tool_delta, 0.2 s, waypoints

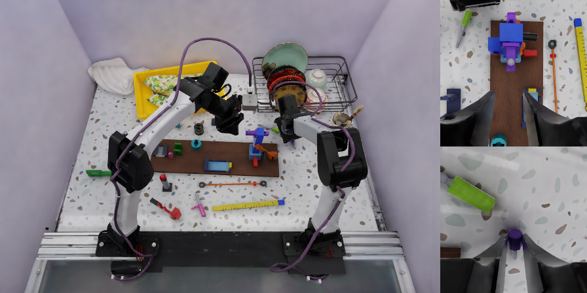R 288 946 569, 20 86 46, 92 -33 23, 17. L 59 767 503, 74 67 -3, -2 -2 -100, 36. Camera 966, 0 87 49, 100 -1 0

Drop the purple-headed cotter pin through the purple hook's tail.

R513506476503504502484 L470486467503493497499
